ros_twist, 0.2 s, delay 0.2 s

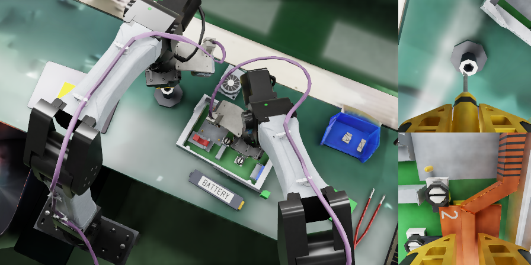R 312 -14 30, 0 10 -100, 99 -12 -1, 14. L 352 194 134, 3 1 -100, -89 -45 -3, 19. Camera 57 -7 1064, 22 9 -97, 39 -92 0

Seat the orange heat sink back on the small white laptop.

right_twist: {linear: {x: 0.001, y: 0.004, z: 0.006}, angular: {x: 0.01, y: 0.00, z: -0.02}}
right_gripper: {position: 0.024}
left_twist: {linear: {x: 0.000, y: 0.000, z: 0.000}, angular: {x: 0.00, y: 0.00, z: 0.00}}
left_gripper: {position: 0.005}
